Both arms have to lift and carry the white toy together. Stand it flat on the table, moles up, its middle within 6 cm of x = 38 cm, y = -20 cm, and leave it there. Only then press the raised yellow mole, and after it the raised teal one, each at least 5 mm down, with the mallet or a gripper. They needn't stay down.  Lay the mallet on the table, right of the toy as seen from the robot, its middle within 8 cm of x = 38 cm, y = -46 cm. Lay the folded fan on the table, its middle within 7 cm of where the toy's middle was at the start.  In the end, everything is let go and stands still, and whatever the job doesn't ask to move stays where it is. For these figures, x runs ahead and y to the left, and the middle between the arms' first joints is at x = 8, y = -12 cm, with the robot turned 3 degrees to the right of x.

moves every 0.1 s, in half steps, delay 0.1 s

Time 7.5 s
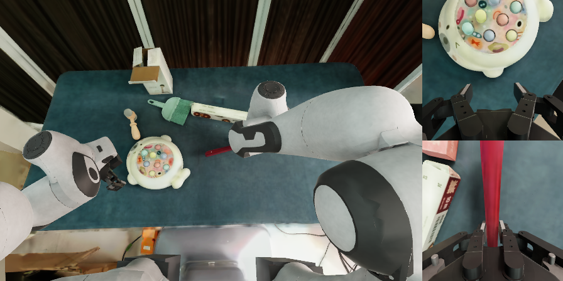C566 R543709342500600500526500403019e562565262 L423695304512599508557500418065e442553221

R514518524500510500490
R512512522500508500490
R506506511
R501508506
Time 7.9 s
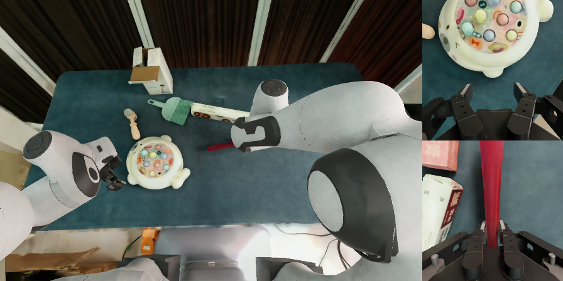C566 R546712346500600500520500402019e562568266 L423695304512599508557500418065e442553221

R498512502
R498514502
R498514502
R499514504
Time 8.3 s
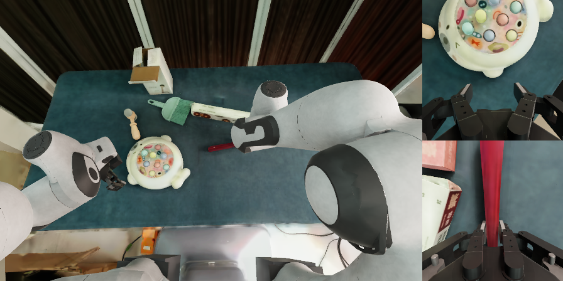C566 R546715346500600500520500402019e562569268 L423695304512599508557500418065e442553221

R499508504
R499504504
hold
hold
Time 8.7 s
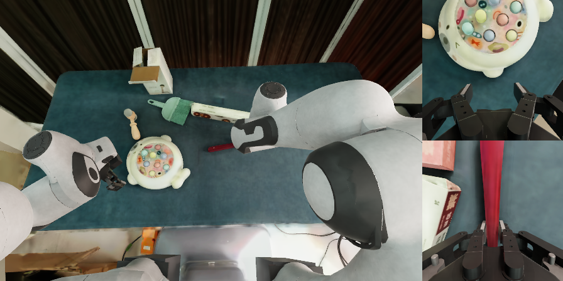C566 R546716346500600500520500402019e561570269 L423695304512599508557500418065e442553221

hold
R498500502500502500535
R500500500500502500535
R500496500500500500535
R500494500500500500527
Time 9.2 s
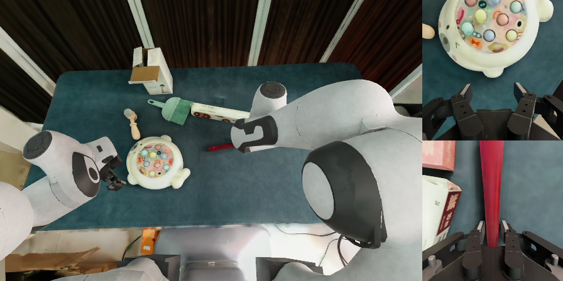C566 R546716346500600500519500402031e561570269 L423695304512599508557500418065e442553221

R500478500500500500519
R500466498500502500511
R493444495
R487436492
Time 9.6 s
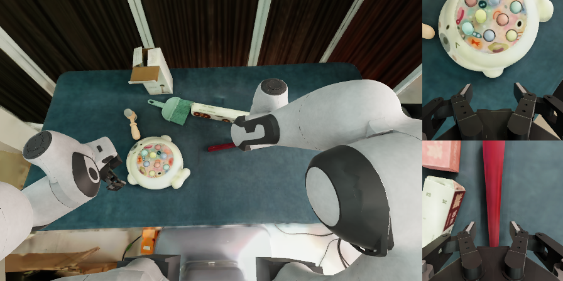C566 R546712347500600500519500402054e562568266 L423695304512599508557500418065e442553221

R462446490498496500500
R445464489498492502500
R433488489499492504500
R433494489499494504500
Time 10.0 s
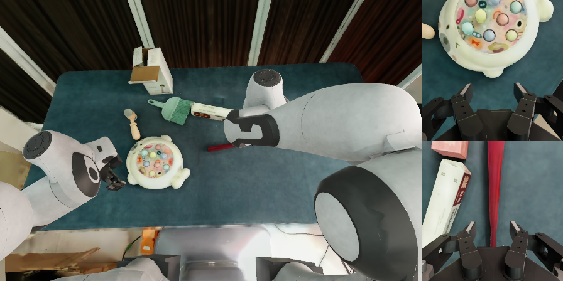C566 R537702345498600500523500403054e561564260 L423695304512599508557500418065e442553221

R434496491499492504495
R432498491497492505495
R434500491497494505494
R434498491498494502500
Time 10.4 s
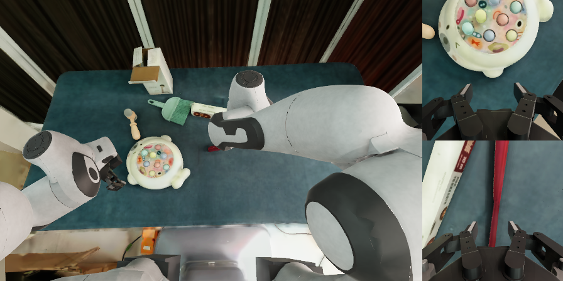C566 R523702343495600498529500404050e558565261 L423695304512599508557500418065e442553221

R432496491498492502500
R431498489498492502500
R434498493499494504500
R434500493499494504500
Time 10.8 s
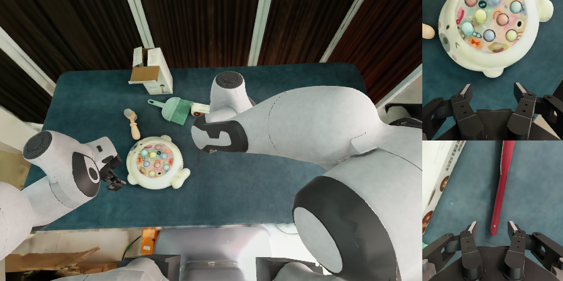C566 R508702341493600497535500406049e554566262 L423695304512599508557500418065e442553221

R434498491499492504495
R434498491498492502495
R432496491496494503495
R438496492496494503500
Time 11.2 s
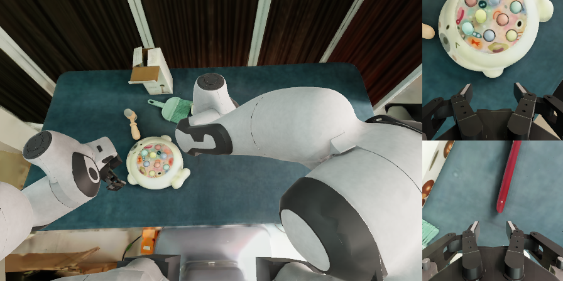C566 R494702339490599496541500409044e551568264 L423695304512599508557500418065e442553221

R461498496
R473500496500498502500
R471498495500496502500
R465498496
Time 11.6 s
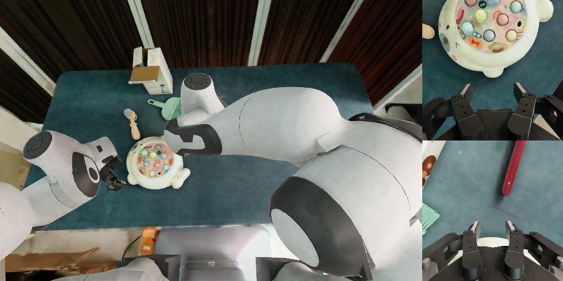C566 R486702338489599495544500410042e548570265 L423695304512599508557500418065e442553221

R473498496
R484498499498498500500
R486498498
R486498498
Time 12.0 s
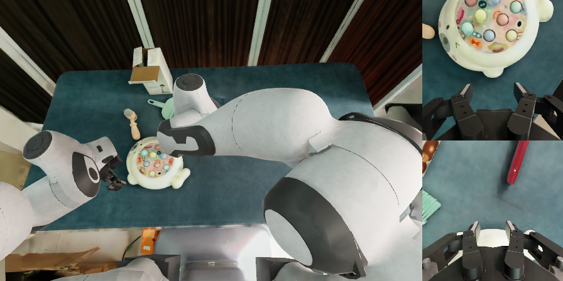C566 R480702338488599494546500411042e547571266 L423695304512599508557500418065e442553221

R486498498
R485498496500498500500
R485498496
R494500499
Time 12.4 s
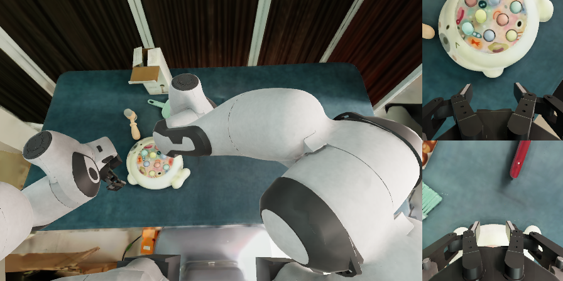C566 R477701337488599494547500412042e546572266 L423695304512599508557500418065e442553221

hold
hold
hold
hold
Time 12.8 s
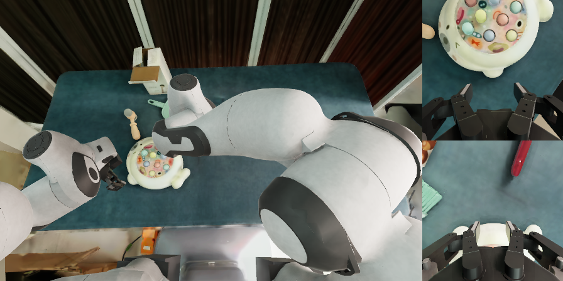C566 R477702337488599493547500412042e545572267 L423695304512599508557500418065e442553221

hold
R500506498 L500514500
R500514498 L500526500
R498536498 L502550500
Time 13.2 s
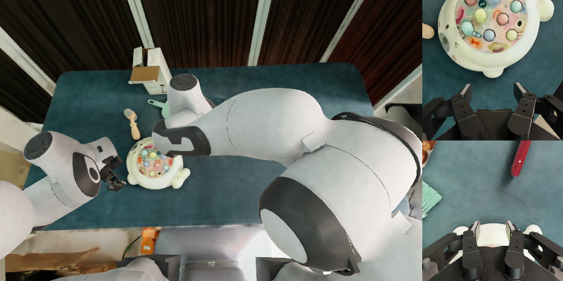C566 R477702337488599493547500412042e545573267 L423697304512599508557500418065e441553224

R498550500 L502560502
R498552500 L501564504
R498542502 L501558506
R496532501 L503548508
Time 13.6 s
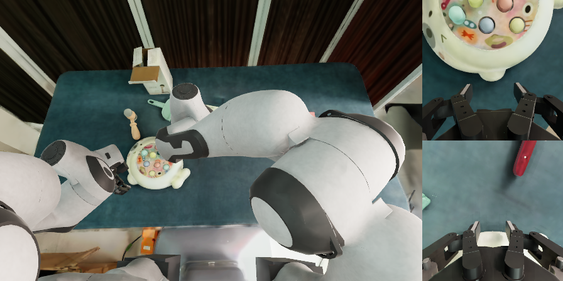C566 R477711337488599493547500412042e543577271 L423709304511599507557500418065e441555240

R494532499 L505544505
R489520498 L510526511
R487508496 L514510514
R489498496 L512498510502500500460
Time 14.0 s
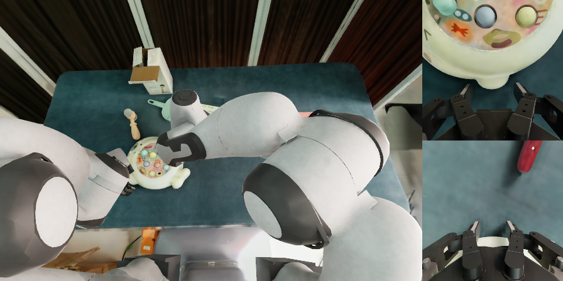C566 R475716336488599493547500412042e541580273 L424717305511599507557500418065e444559253

R493500497 L507498503500500500460
L504498501500500500460
L502498502500500500460
L502498502500500500460
